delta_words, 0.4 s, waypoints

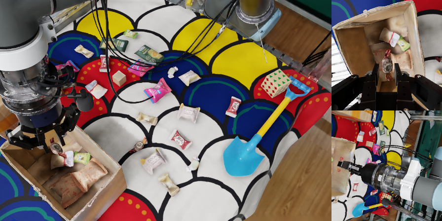R -215 560 232, -8 99 -11, 81 13 57, 30. Camera 744, 4 87 49, 100 -4 0

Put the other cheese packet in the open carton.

R left 1 down 3 near 2 tipaway 0 open 37
